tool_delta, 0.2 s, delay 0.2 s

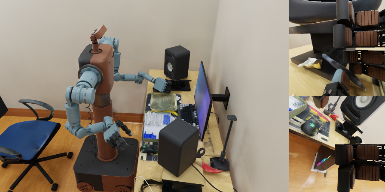R -106 1132 1154, 76 65 -7, 10 0 99, 145, tips -79 -43 124, -126 -204 92, -101 -217 86, -14 -82 62, 5 -92 53. L 216 1247 1942, 55 38 74, 83 -17 -53, 6, tips -68 85 96, -69 108 105, -40 97 88, -12 81 59, 8 92 53. Camera 1272, 0 56 83, 100 0 0

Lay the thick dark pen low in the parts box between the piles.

R500500500500500500500 L514501455499501500497t500500500m500500500r500500501l500500500
